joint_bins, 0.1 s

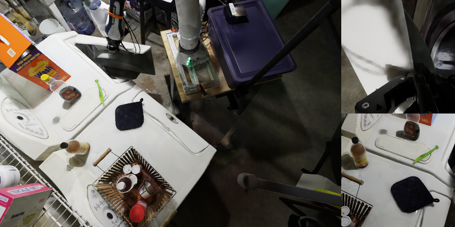R joints -29 20 6 -138 -5 158 29, 453 -180 -34, -2 1 -100, 72 69 -1, 0. Camera 289 637 930, -7 -26 -96, -96 26 0

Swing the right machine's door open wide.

120 127 128 127 129 128 116 0
